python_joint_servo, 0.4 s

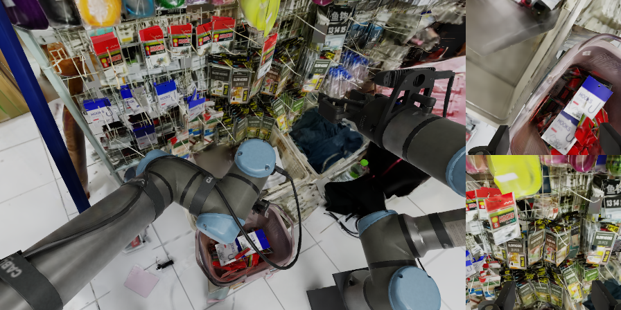R joints -9 -47 -119 -81 30 64, 396 -211 875, 90 5 -43, 5 -100 0, 75. L joints -128 -91 -115 -59 91 2, 300 -19 549, 9 -7 -99, -65 -76 -1, 85. Camera 53 112 1229, 52 -17 -84, -17 -98 9
right.servo_j([-0.154, -0.812, -2.084, -1.414, 0.521, 1.117])
right.gripper.move(0.075)
left.servo_j([-2.242, -1.588, -2.005, -1.028, 1.590, 0.031])
left.gripper.move(0.085)

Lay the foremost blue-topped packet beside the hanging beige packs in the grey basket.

left.servo_j([-2.172, -1.516, -1.963, -0.886, 1.858, -0.410])
